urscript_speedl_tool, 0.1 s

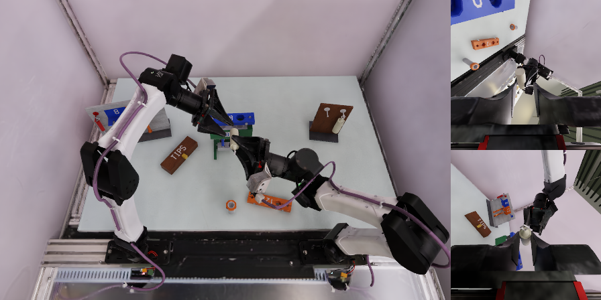R 15 663 413, -95 -18 24, 24 -93 26, 23. L -9 648 460, 87 48 -14, 50 -85 19, 38. Camera 960, -1 86 51, 100 1 0

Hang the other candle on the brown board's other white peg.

speedl(in_tool([-0.048, 0.007, -0.103, -0.21, -0.21, 0.17]), a=5) # right
rq_move(255) # right
speedl(in_tool([0.000, -0.008, 0.007, -0.01, -0.03, -0.02]), a=5) # left
rq_move(140) # left
